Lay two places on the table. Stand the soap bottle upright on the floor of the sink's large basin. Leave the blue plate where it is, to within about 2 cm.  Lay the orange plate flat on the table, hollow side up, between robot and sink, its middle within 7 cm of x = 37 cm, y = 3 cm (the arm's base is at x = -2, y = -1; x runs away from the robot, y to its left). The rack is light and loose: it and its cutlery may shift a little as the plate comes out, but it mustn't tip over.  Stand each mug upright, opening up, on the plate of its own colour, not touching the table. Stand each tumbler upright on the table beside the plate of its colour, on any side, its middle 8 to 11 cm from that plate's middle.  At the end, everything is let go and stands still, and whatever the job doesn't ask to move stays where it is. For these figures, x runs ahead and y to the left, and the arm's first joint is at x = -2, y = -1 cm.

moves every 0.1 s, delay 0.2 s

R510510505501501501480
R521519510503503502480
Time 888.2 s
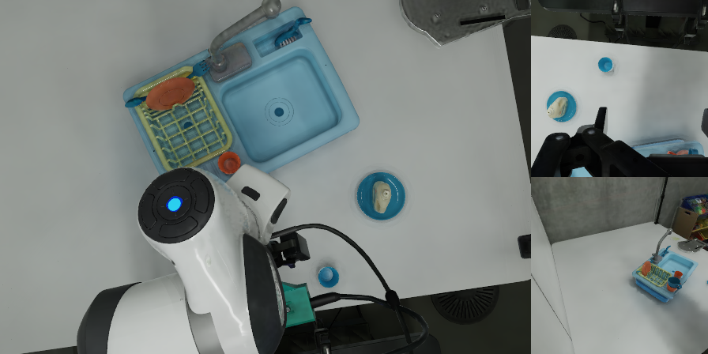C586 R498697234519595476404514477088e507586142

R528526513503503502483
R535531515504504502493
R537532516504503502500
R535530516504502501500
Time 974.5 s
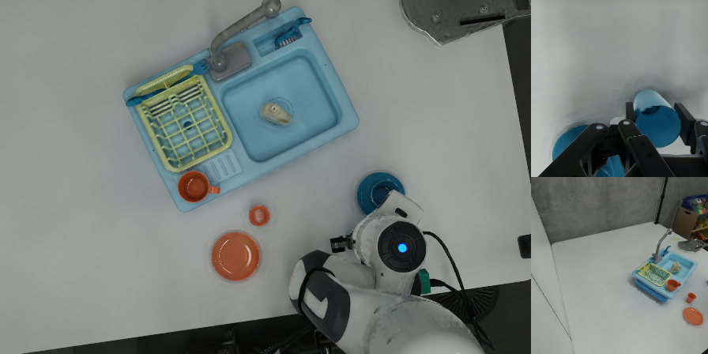C586 R546780241500600500401500485046e530615195

R487444503500496500530
R476433501499493500521
R463440500498488500512
R455451499498485500500
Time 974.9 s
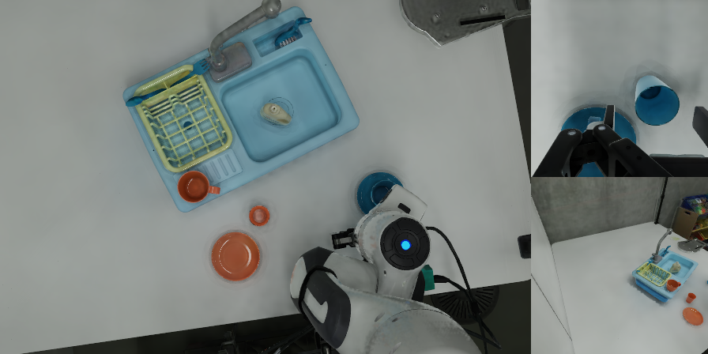C586 R546773245500600501401501484080e528611192

R456465497498485500500
R455476498497484500500
R455482499497483500500
R459485500497484500500
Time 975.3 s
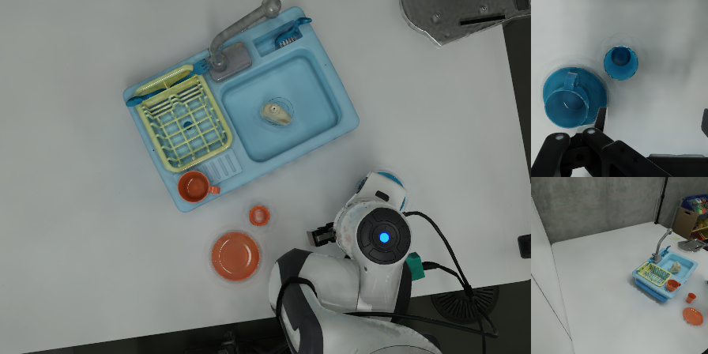C586 R535760248500600502404501471088e522602183

R457485502497483500500
R456484504498482500500
R460484505498483499500
R459484507498483499500
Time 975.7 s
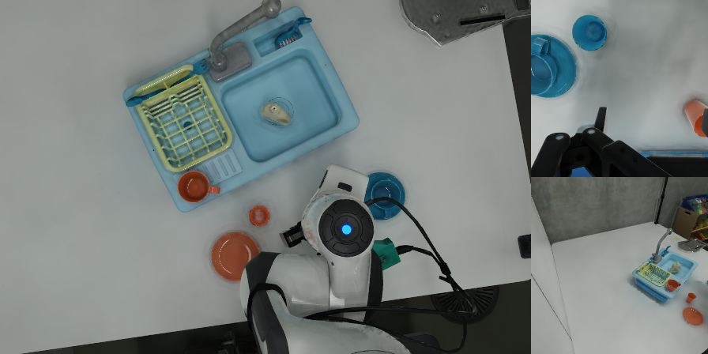C586 R522757251499600502410500457088e518600182

R458484508497482499500
R460485507497483499500
R459485508498483499500
R458485508498482499500
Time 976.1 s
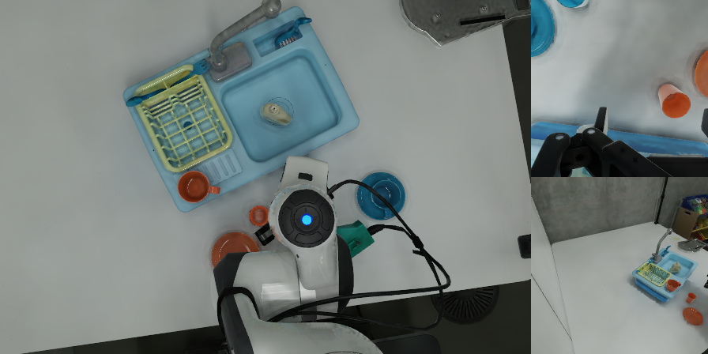C586 R510754254499600502418500443088e514600181

R461486507498483499500
R459485508498482499500
R458485509498482498500
R460486509498483498500
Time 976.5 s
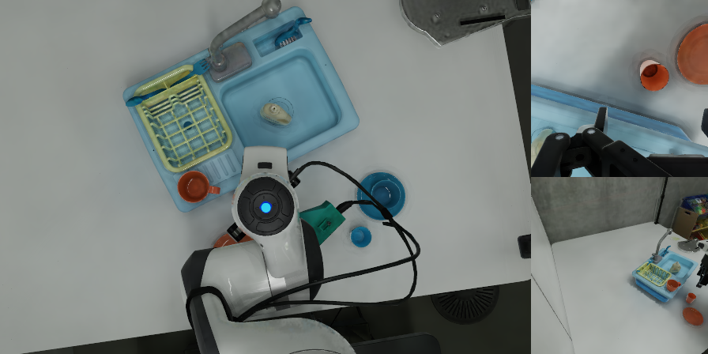C586 R497751258499600502428501430088e511599181

R458487509497483498500
R459489509497483499500
R461491509497483499500
R472495506497487499500
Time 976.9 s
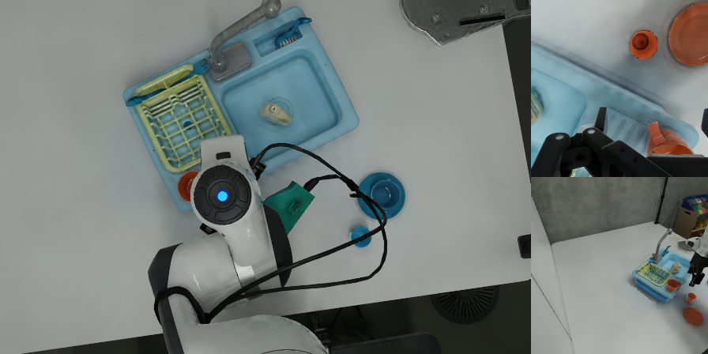C586 R485747261499600502441501420088e507599181

R475498505497489499500
R478499504497490499500
R479500504497491499500
R480500503497492499500
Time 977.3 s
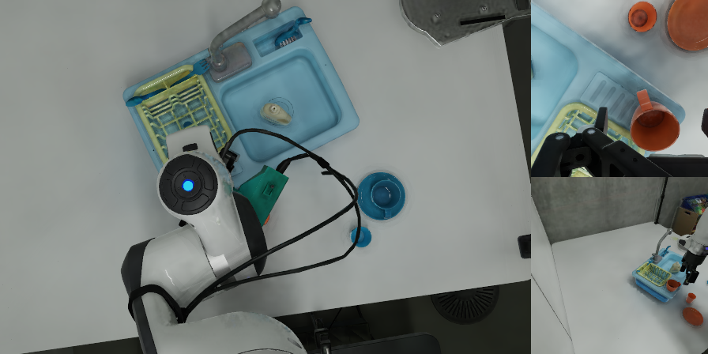C586 R477744264499600502451502413088e505600182

R482500503497493499500
R484500502497493499500
R485500501498494499500
R486500501498494499500
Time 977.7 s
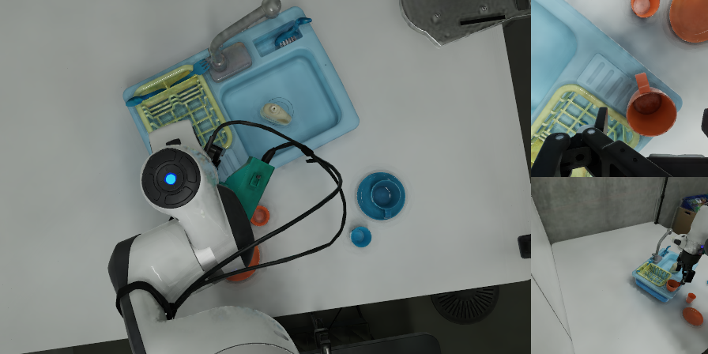C586 R472743266499600502456502410088e504601183

R486500500497494499500
R488501499497495499500
R491501499497496499500
R493502498497497499500
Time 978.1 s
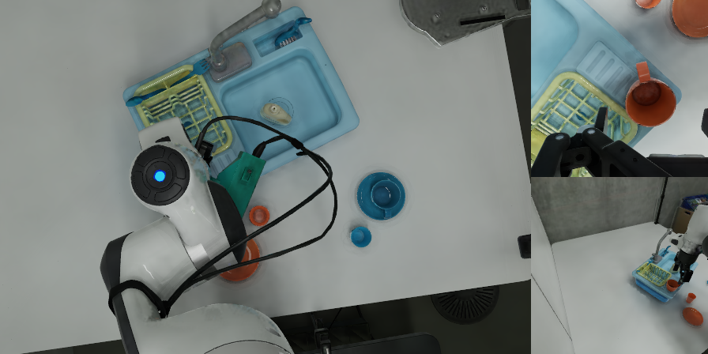C586 R469743267499600502460502409088e504601183

R494502498497497499500
R495502497497497499500
R495502497498497499500
R495502498
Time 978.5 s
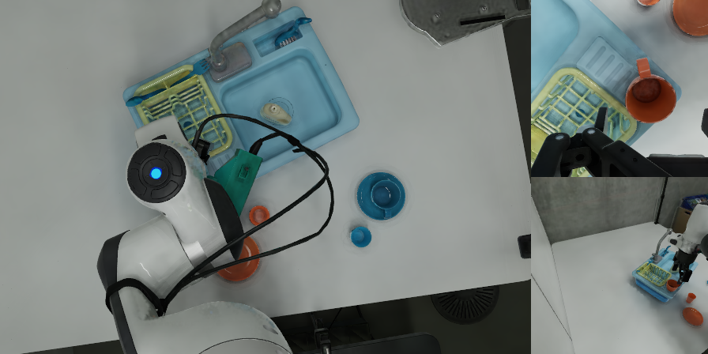C586 R469743267500600502461501408088e503601184

R496501499
hold
hold
R502500501
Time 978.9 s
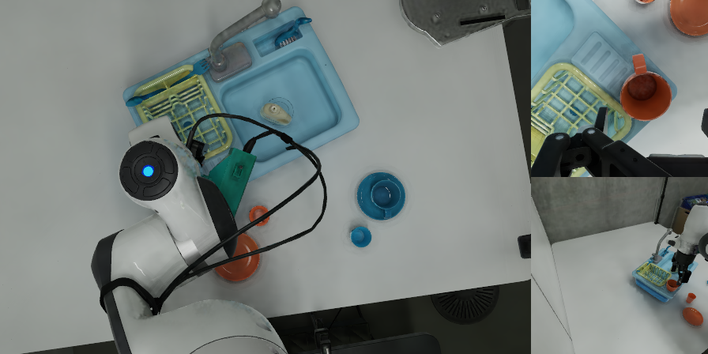C586 R467743266500600500463500407088e503602184

R502500500
hold
hold
hold
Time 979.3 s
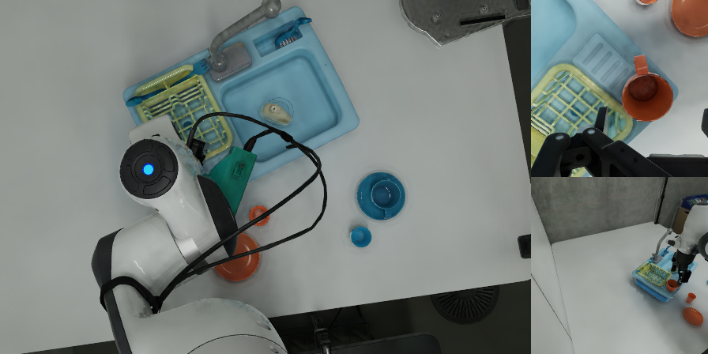C586 R467743267501600500463500407088e503602185

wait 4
R501509501
R502518502
R501517502
R500521503
R499521505
R498520506
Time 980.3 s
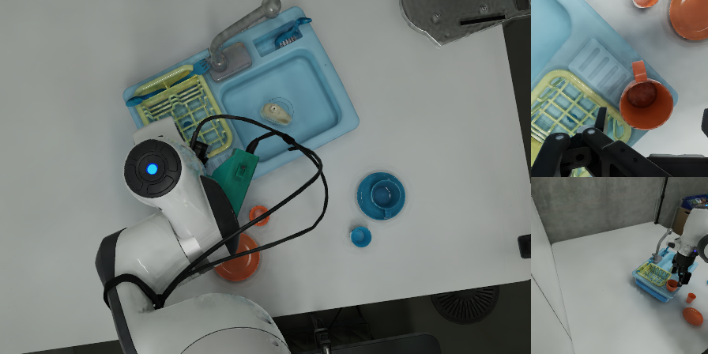C586 R468746266501600499463499407088e502603186

R498515506
R498513506
R499511506
R499511506
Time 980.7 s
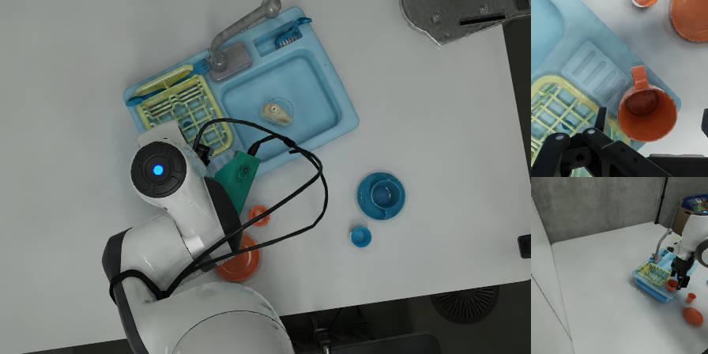C586 R468751265500600498463498407088e502605189

R499512506
R499512506
R498512506
R498509506
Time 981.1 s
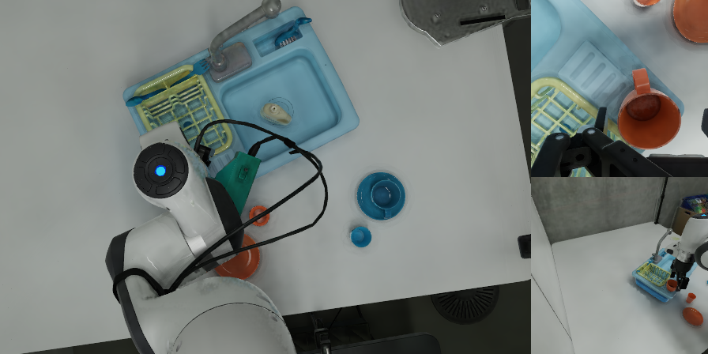C586 R468754265500600498463498407088e502607191

R498506506
R498503506
R498502506
R498502504
